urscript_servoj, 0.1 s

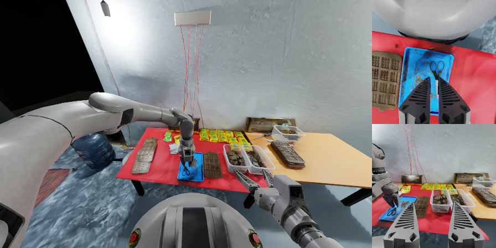R joints -128 4 8 -163 6 -18 6, 333 -258 203, 92 0 -38, -1 -100 -2, 119. L joints -39 17 117 -72 7 -29 -60, 494 29 33, -1 0 -100, -7 100 0, 24. Base. Camera 39 25 657, 84 1 -55, 1 -100 -1
servoj([-2.2277, 0.0613, 0.1357, -2.8472, 0.0984, -0.3130, 0.0971]) # right
rq_move(2) # right
servoj([-0.6839, 0.2933, 2.0403, -1.2578, 0.1254, -0.5059, -1.0515]) # left
rq_move(204) # left
set_base([0.000, 0.000, 0.0000])

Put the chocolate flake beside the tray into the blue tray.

servoj([-0.6971, 0.2704, 2.0350, -1.3110, 0.1224, -0.4825, -1.0635]) # left
rq_move(198) # left
set_base([0.000, 0.000, -0.0003])
